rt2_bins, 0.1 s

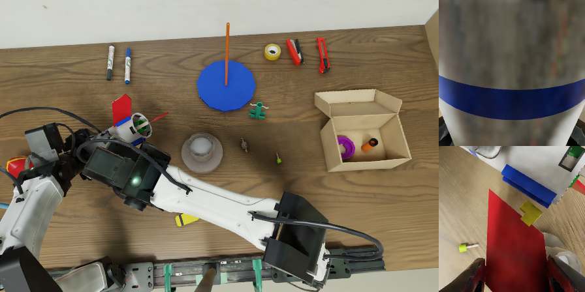R 270 133 173, 52 13 -84, 74 -56 37, 44. L 338 286 96, 57 -18 -80, -78 -42 -46, 69. Camera 54 -25 835, 34 -2 -94, -7 -100 0

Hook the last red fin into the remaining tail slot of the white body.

0 128 128 128 128 128 128 255 128 128 128 128 128 128 181
